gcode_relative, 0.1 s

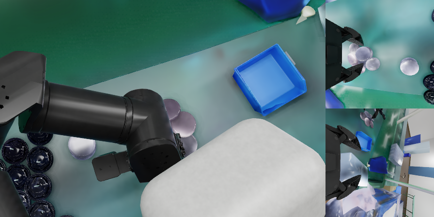R 259 -455 216, 75 28 -60, 37 -93 1, 92. L 234 21 26, 17 -8 -98, 99 -3 17, 70. Camera 143 50 1091, 15 -5 -99, -32 -95 0

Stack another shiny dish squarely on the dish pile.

T2 G91 G1 X0.3 Y0.7 Z0.7 A0.0 B-0.2 C-0.2 S48.3
